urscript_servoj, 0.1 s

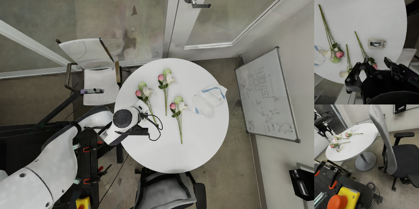R joints 14 29 15 -122 -14 152 -46, 503 293 177, 2 4 -100, -100 9 -2, 63. Camera 622 292 961, 0 7 -100, 100 -8 0
servoj([0.2481, 0.5139, 0.2577, -2.1218, -0.2441, 2.6502, -0.8062])
rq_move(73)

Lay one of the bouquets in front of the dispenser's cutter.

servoj([0.2675, 0.6674, 0.2639, -1.9402, -0.2988, 2.5930, -0.9253])
rq_move(72)
